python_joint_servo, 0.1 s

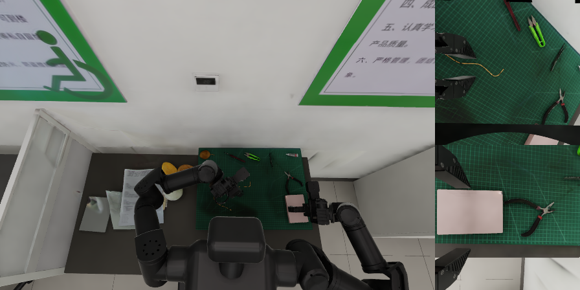R joints 49 -57 -43 -132 -123 71 -57, 228 -383 46, 17 2 -99, 6 -100 -1, 108. L joints -57 26 -70 -109 121 69 67, 322 -64 54, 19 -29 -94, -82 -57 0, 36. Camera 71 45 1221, 39 0 -92, 2 -100 1
right.servo_j([0.862, -0.998, -0.743, -2.310, -2.150, 1.240, -0.994])
right.gripper.move(0.108)
left.servo_j([-0.993, 0.453, -1.222, -1.909, 2.108, 1.205, 1.175])
left.gripper.move(0.036)

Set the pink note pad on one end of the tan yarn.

left.servo_j([-0.993, 0.453, -1.223, -1.907, 2.106, 1.206, 1.174])
left.gripper.move(0.035)
